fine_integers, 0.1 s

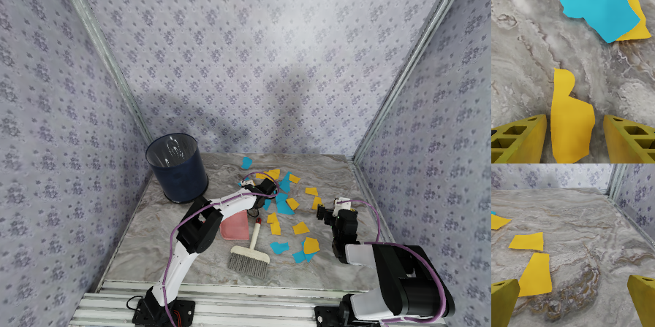R 375 -345 76, 90 -22 -39, -20 -98 7, 93. L 439 30 13, 51 20 -83, 37 -93 0, 47. Camera -65 9 831, 68 4 -73, 4 -100 -2
37547,-34454,7564,24707,-1965,16309,9300,43859,2953,1305,-28558,-5499,-8590,4744

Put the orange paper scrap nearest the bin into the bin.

37554,-34454,7588,24700,-1966,16320,9300,43704,2724,1011,-28621,-5429,-8472,3960
